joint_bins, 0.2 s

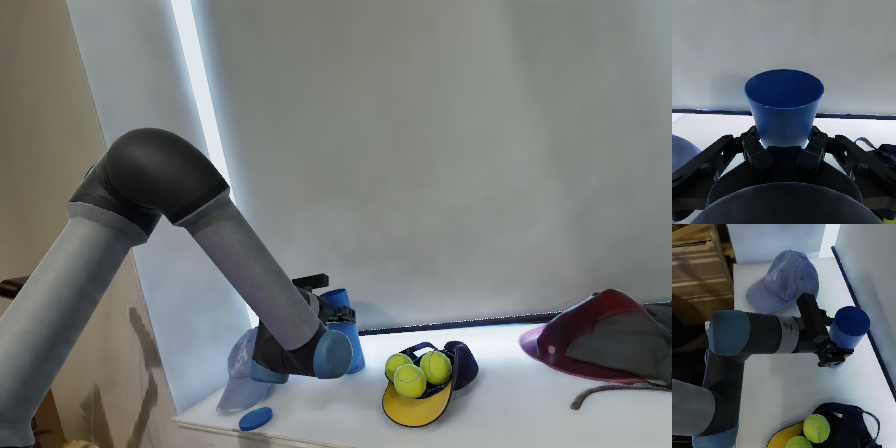R joints -185 -50 114 -213 -77 -7, 716 129 130, 85 16 -50, 17 -98 -1, 68. Camera 13 -459 364, 81 59 2, 58 -78 -26

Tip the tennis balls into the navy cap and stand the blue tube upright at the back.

128 128 128 128 128 128 102
